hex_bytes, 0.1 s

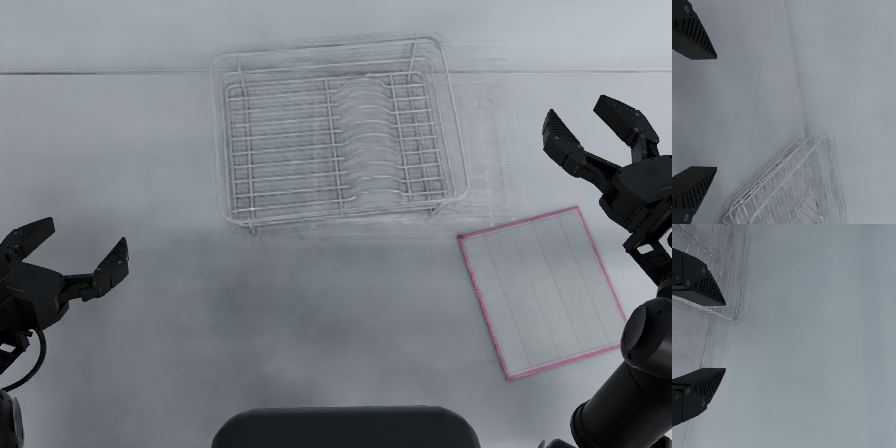R 338 587 335, -30 32 90, 95 2 31, 71. L -333 734 211, 22 59 78, 97 -1 -26, 108. Camera 854, 3 96 29, 100 -4 0

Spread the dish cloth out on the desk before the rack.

76B8427DD842742831B64800800800800800800000
